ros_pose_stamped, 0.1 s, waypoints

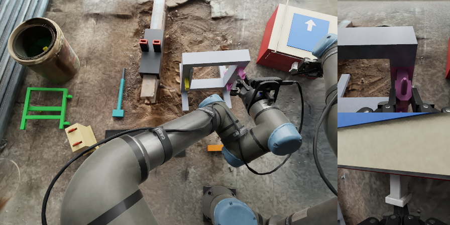R 590 -567 94, 13 45 -89, -24 -85 -46, 4. L 481 -286 218, 84 10 -53, 12 -99 0, 22. Camera 159 -57 831, 27 6 -96, 8 -100 -4
right_pose: {position: {x: 0.5902, y: -0.5673, z: 0.0940}, orientation: {x: -0.962, y: 0.132, z: -0.037, w: 0.236}}
right_gripper: {position: 0.0038}
left_pose: {position: {x: 0.4813, y: -0.2864, z: 0.2177}, orientation: {x: -0.874, y: -0.051, z: -0.482, w: 0.030}}
left_gripper: {position: 0.0224}

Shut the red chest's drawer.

right_pose: {position: {x: 0.5899, y: -0.5674, z: 0.0943}, orientation: {x: -0.962, y: 0.132, z: -0.037, w: 0.236}}
right_gripper: {position: 0.0039}
left_pose: {position: {x: 0.4929, y: -0.2843, z: 0.2175}, orientation: {x: -0.876, y: -0.051, z: -0.478, w: 0.032}}
left_gripper: {position: 0.0001}
